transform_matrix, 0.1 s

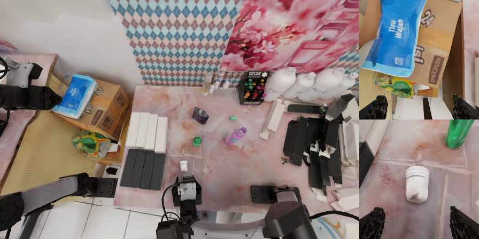R 47 -14 64, 81 9 -57, 12 -99 1, 62. L 275 441 299, 45 -1 -89, -1 -100 0, 59. Camera 50 -2 712, 37 3 -93, 4 -100 -2
right matrix: 0.567 0.120 0.815 0.047 0.077 -0.993 0.093 -0.014 0.820 0.010 -0.572 0.064; gripper: 0.062
left matrix: 0.893 -0.015 0.449 0.275 -0.012 -1.000 -0.008 0.441 0.449 0.001 -0.894 0.299; gripper: 0.059

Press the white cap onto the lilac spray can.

right matrix: 0.567 0.120 0.815 0.047 0.075 -0.993 0.094 -0.014 0.820 0.008 -0.572 0.064
left matrix: 0.890 -0.013 0.456 0.274 -0.013 -1.000 -0.003 0.441 0.456 -0.004 -0.890 0.301; gripper: 0.060
